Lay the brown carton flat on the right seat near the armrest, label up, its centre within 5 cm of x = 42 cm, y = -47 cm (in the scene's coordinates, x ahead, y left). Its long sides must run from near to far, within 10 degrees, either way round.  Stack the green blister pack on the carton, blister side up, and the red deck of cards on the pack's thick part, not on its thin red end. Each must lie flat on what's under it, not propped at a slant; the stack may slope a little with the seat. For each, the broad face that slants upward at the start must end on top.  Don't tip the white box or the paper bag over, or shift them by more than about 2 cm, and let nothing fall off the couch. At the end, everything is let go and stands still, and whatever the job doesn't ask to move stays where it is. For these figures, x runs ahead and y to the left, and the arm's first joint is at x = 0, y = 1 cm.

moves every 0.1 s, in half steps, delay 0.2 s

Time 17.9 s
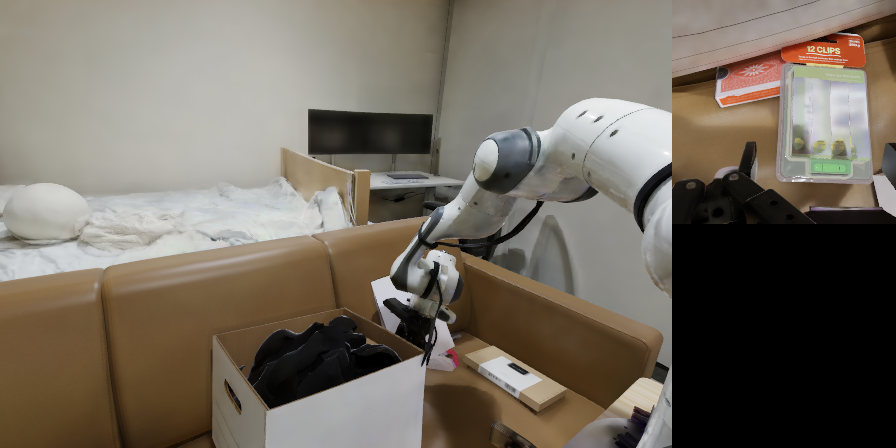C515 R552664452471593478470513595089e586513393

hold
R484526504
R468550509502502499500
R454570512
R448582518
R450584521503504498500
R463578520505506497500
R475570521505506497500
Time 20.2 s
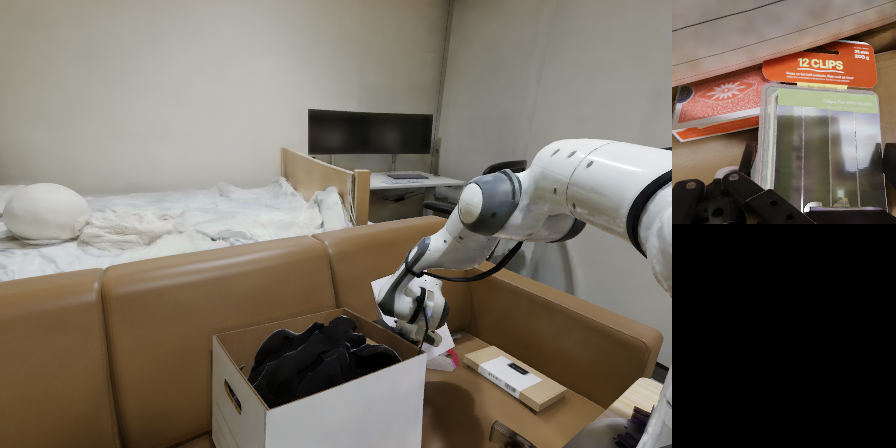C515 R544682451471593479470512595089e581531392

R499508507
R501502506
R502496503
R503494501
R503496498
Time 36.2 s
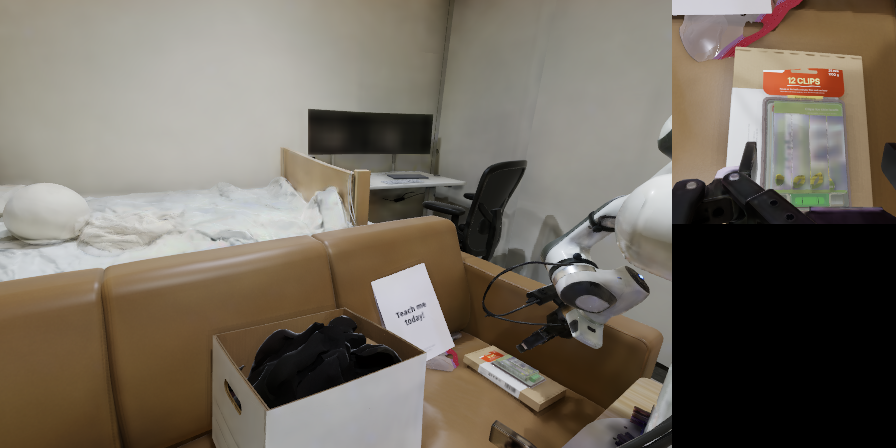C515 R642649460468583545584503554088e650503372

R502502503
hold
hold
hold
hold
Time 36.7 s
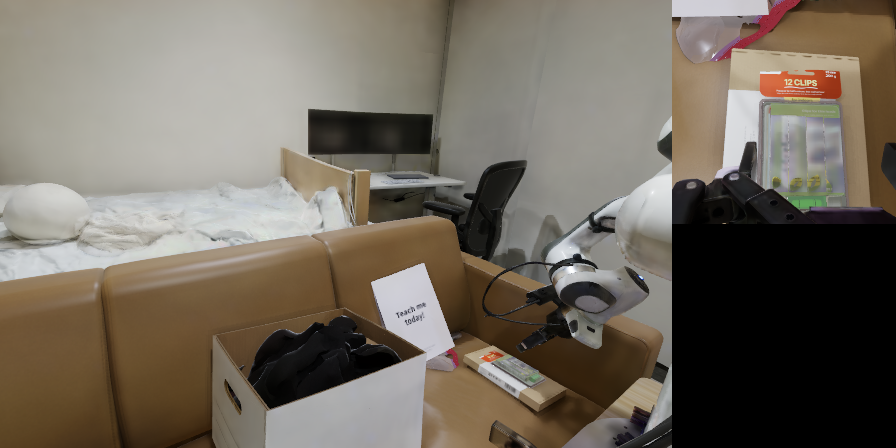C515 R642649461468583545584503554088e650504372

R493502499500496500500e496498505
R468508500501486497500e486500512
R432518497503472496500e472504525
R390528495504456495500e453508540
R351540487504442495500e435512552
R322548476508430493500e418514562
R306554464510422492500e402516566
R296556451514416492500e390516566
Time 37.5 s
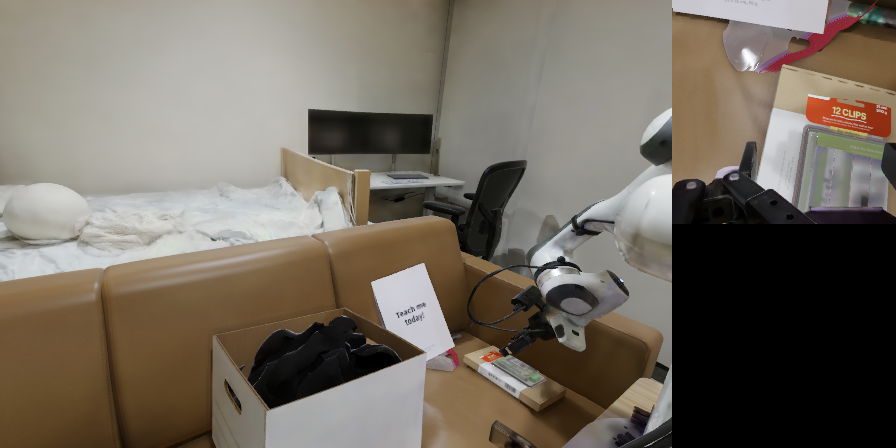C515 R621653461456581538566500575088e643506378

R296556438518410495500e382518564
R298554425520408495500e376520558
R309552416522408499500e374520550
R324548410525410500500e374520541
R343544407524416502500e378520532
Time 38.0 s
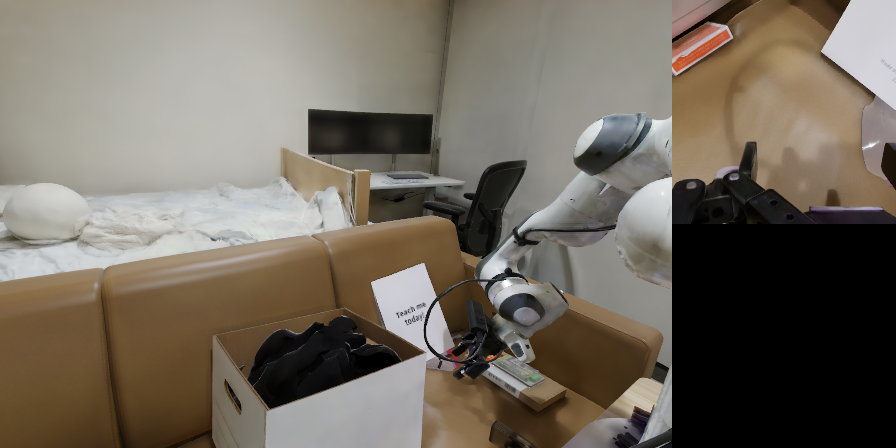C515 R579663449440578517515490598088e624510388

R364540409524422502500e385518523
R386534415523432503500e397516516
R411528426521442504500e412512510
R437522441516454505500e429510505
R466514459511468503500e451506502
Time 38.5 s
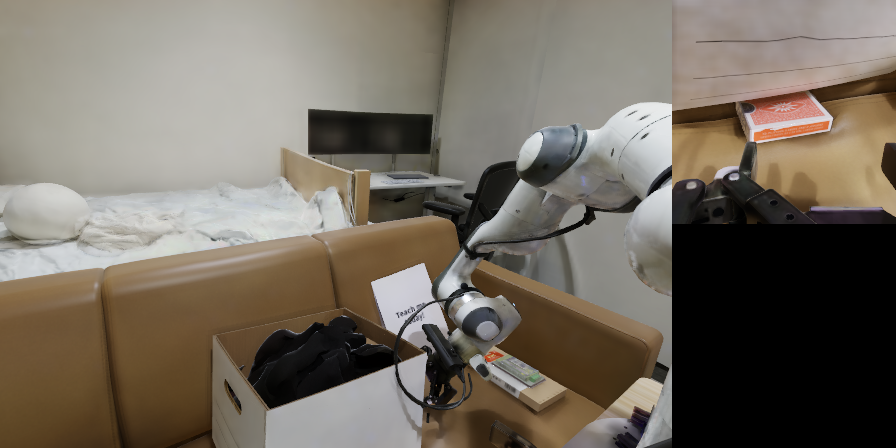C515 R549670431434575497468475591088e605513393

R491508480507482501500e473502501
R505504493504492500500
R511502499
R512502498
R511502499
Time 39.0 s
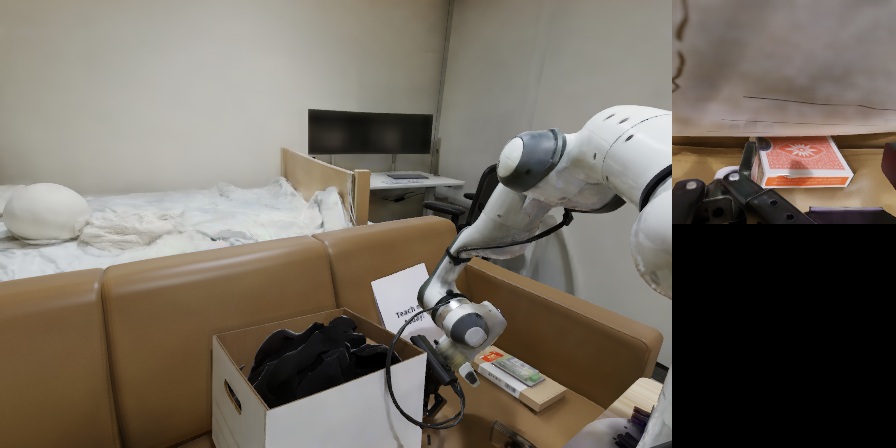C515 R544671426433574492457470585088e598515394

R510502497
R508502498
R503500498
hold
hold
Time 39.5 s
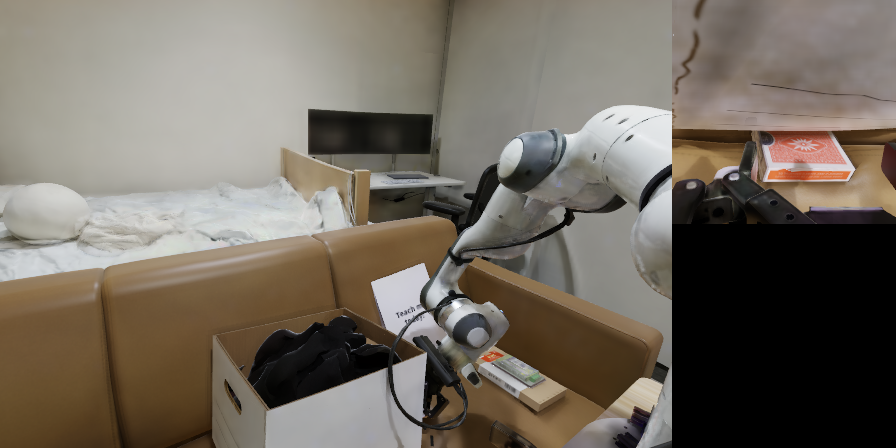C515 R545672426433574492457470585088e598515394

hold
hold
hold
hold
hold
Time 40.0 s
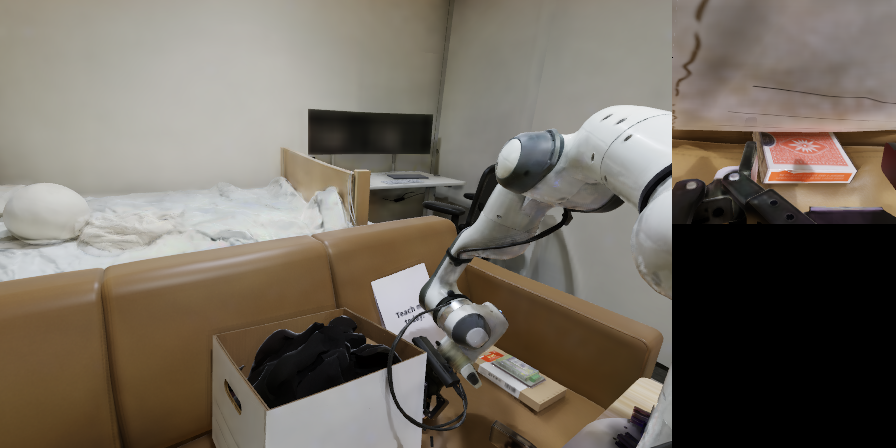C515 R544672426433574492456470585088e597515394

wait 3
R490526499
R480554497
R471574498
R467592498
R469588501
R472578504
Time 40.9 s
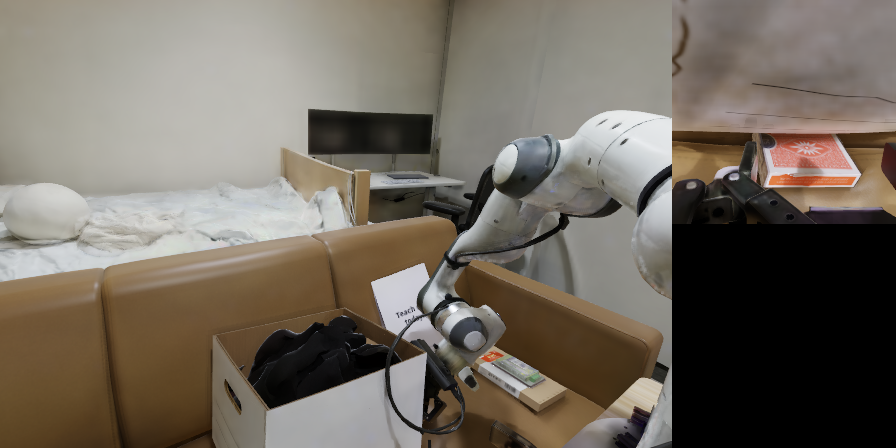C515 R542677426433574491456470584088e596519394

R480558509
R484542513
R489528518
R493520520
R495516519
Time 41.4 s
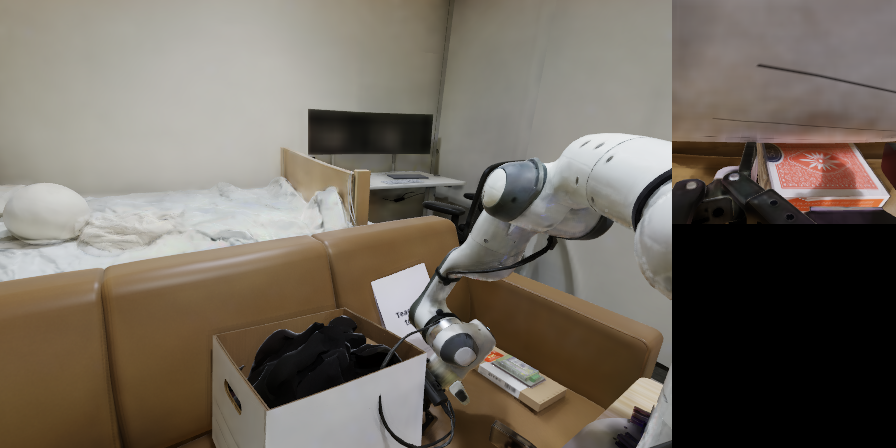C515 R538684426433574491455469584088e593527393

R494514517
R495514516
R496512521
R497508523e483514498
R500506525e485510497
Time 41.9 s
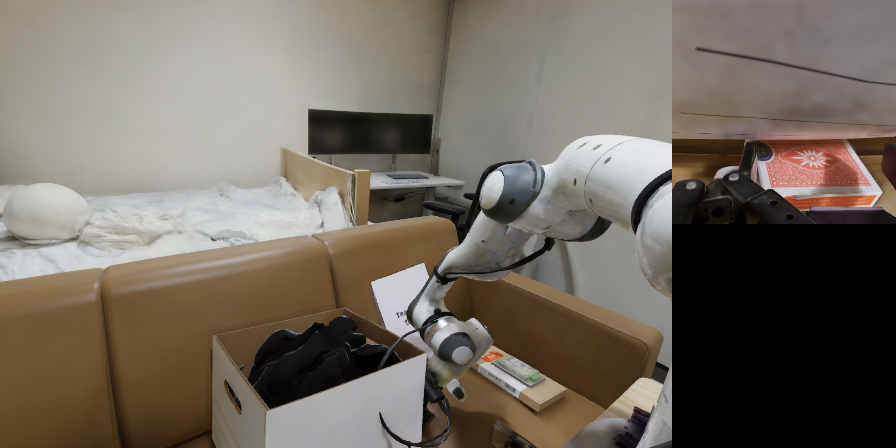C515 R538684428433574492456470585089e592528393

R504502528
R506498531
R510496534
R511492535
R514490538
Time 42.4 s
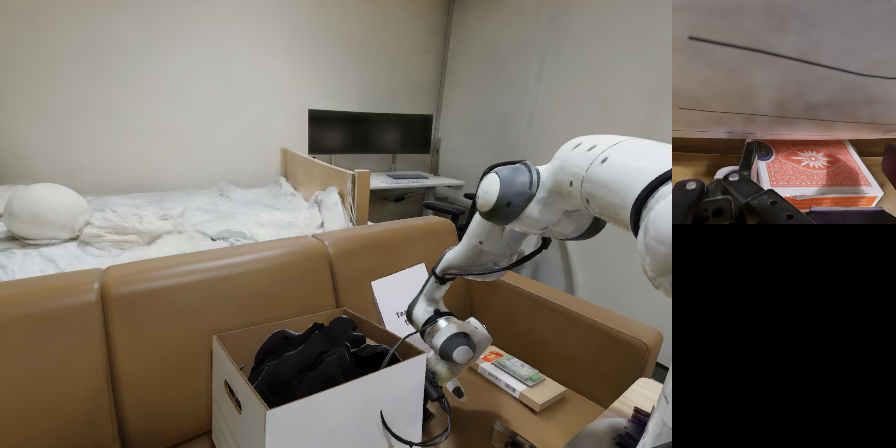C515 R538685428433574490455471585089e590528393

R515486540
R516484541
R517482543
R517480543
R518478545
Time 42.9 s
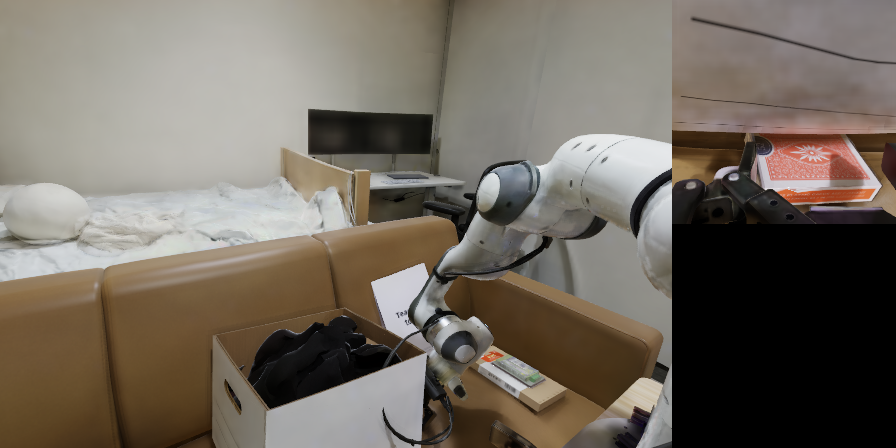C515 R539684429433573490456471585089e591528393

R518476545
R519476547
R517474548
R516474546
R515474547
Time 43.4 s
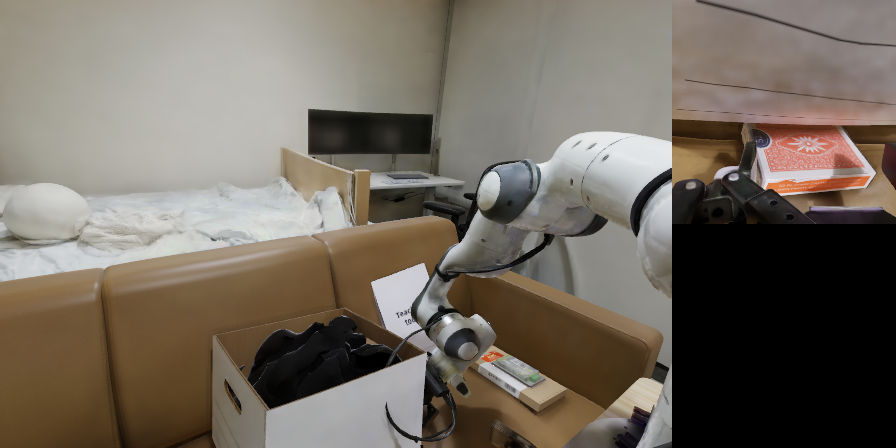C515 R541683430433573490456472585089e591527393

R514474545
R512474546
R511474544
R508474543
R506474540
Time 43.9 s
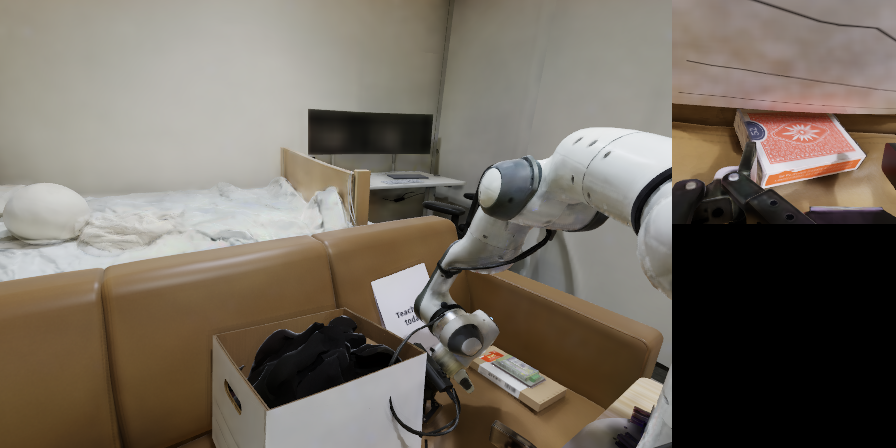C515 R544681432434574490455471585089e591524394

R503476535
R504480528
R505484520
R508488514
R509496504
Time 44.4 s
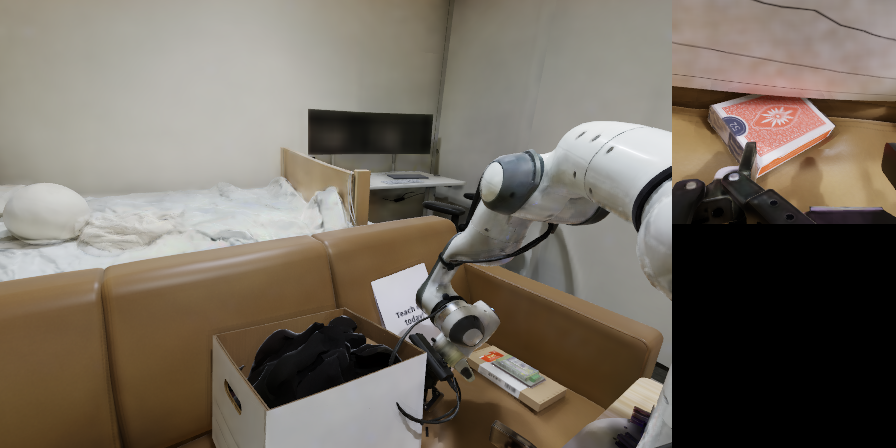C515 R546676439434575493456469584089e592522394

R510500497
R509504491
R506504490
R506504490
R506504490
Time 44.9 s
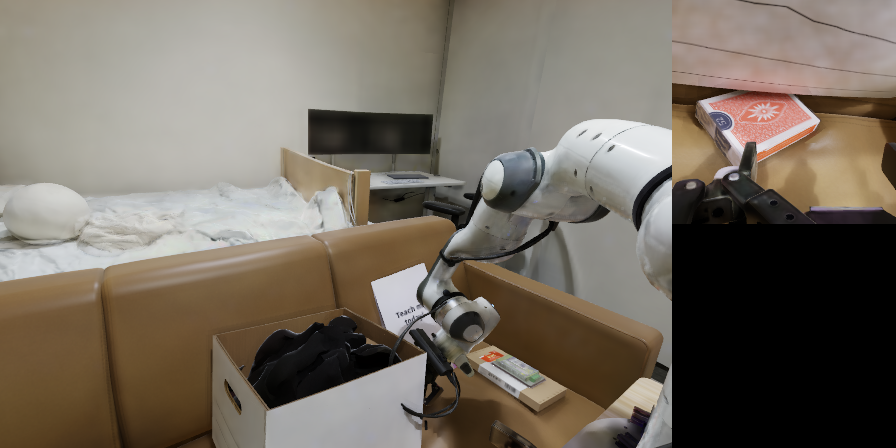C515 R546675440433574494457468585089e592521394

R505504493
R503504494
R500504496
R497504495
R495504496
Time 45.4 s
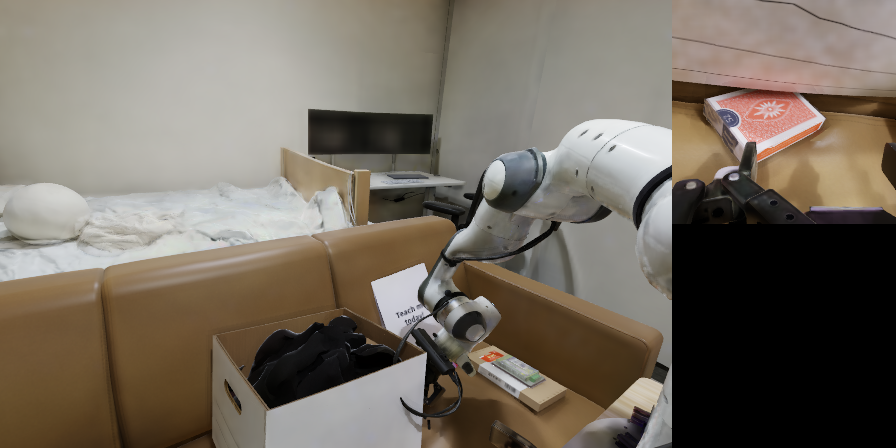C515 R547675440434574492456470585089e593521394

R496504497
hold
hold
hold
hold
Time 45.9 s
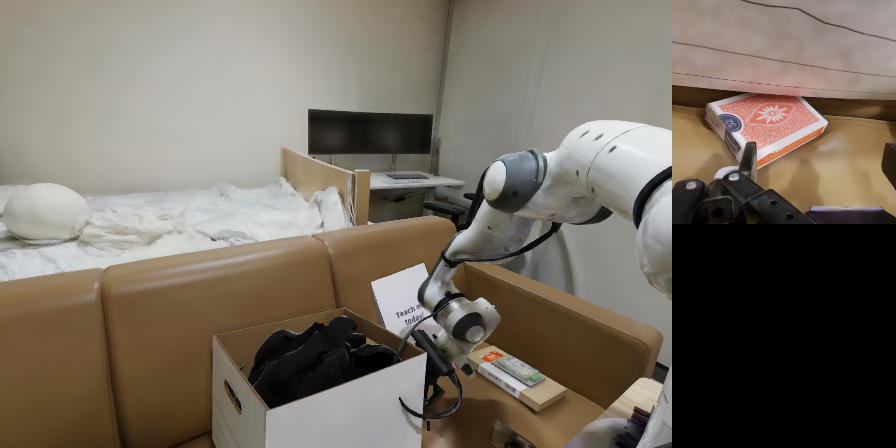C515 R547676439433574491457470585089e595522394

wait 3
R496510481506508503500
R495518459511516508500
R494526439518524511500
R498530426518526513500
R499528425518528513500
R499526429518526511500
R491524455513518507500
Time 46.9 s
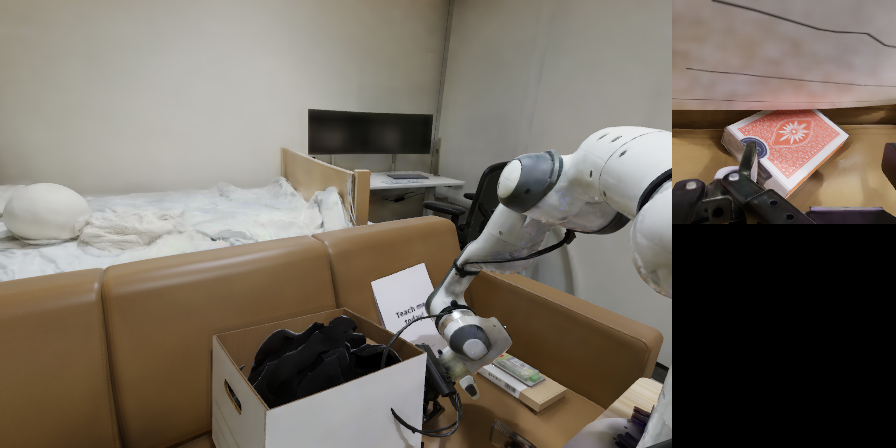C515 R544680430428569506470461587089e602525393

R486524478508512502500
R478526498505506497500
R473528508504502495500e458520503
R478522517503502494500e450512505
R480518518502500495500
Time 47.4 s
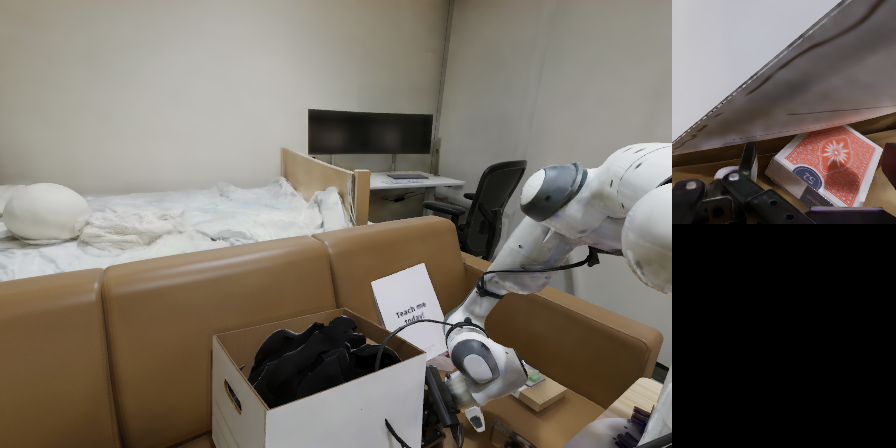C515 R542683424425565515479456587089e610530392

R486512519
R490506519
R496500518
R502494520
R505488522
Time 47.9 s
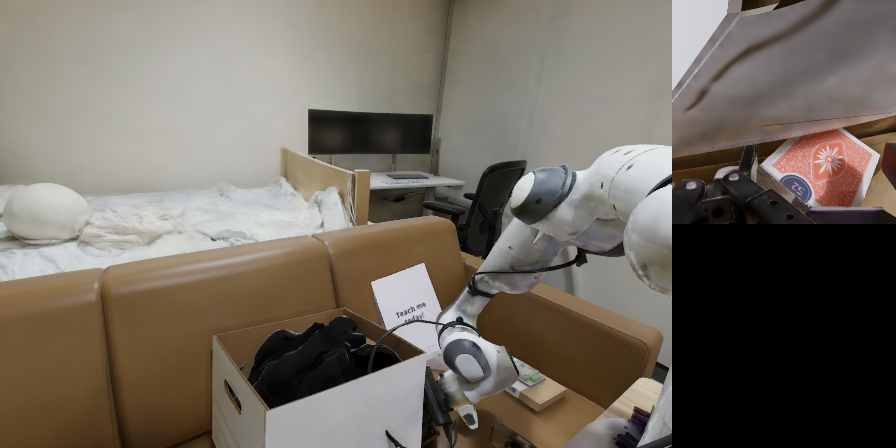C515 R540684426426566514477455586089e606531393

R509484525e472474507
R515478526e473470506
R518474529
R520468532
R520464532
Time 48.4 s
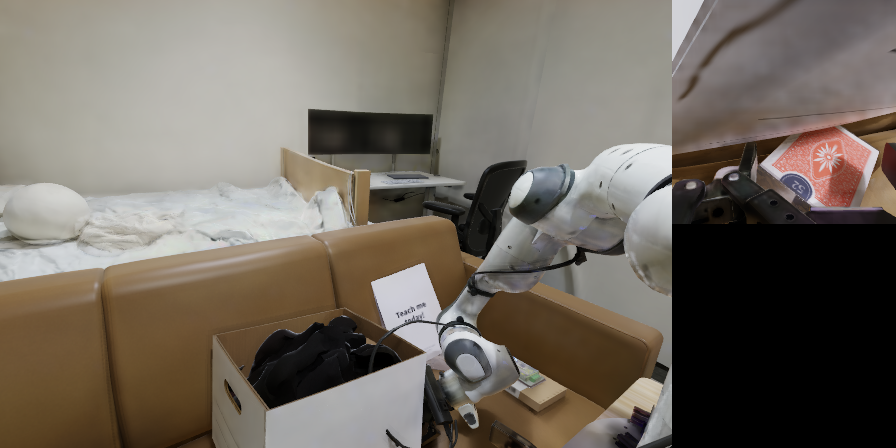C515 R541684427427567514477456587089e606530393

R520462537
R518462540
R514464542
R509466541
R506470536
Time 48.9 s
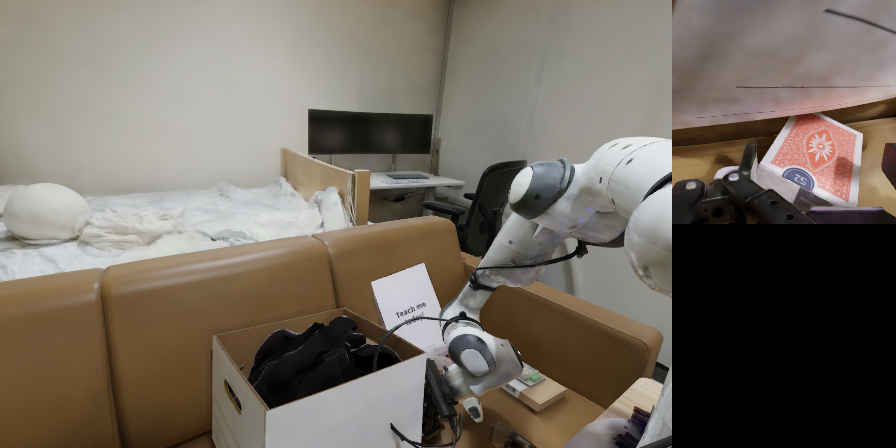C515 R545682430427567515477456587089e606528393

R507478528
R507484521
R508488518
R505492513
R505494509e471486502
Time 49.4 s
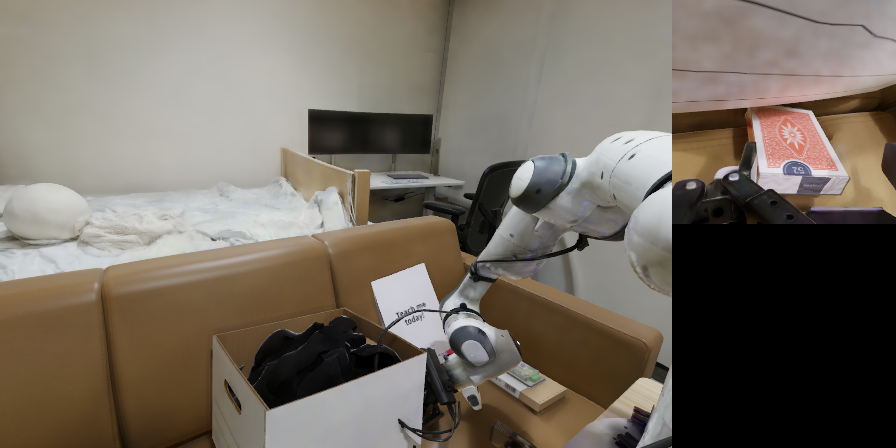C515 R545678436427566516478455587089e605525393

R503494505e471486502
R504494503
R502494503
R502494503
R502494503
